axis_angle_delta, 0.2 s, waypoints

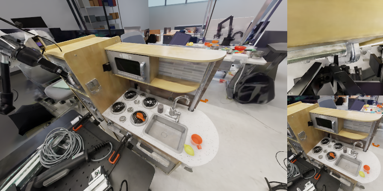R 411 299 351, 43 -51 -74, -15 -86 49, 57. Camera 291 -296 574, 58 44 -68, 55 -83 -7

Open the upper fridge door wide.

position: 0.2 0.1 -0.7; rotation: 0.92 -0.39 -0.05 1.7; gripper: 5.4
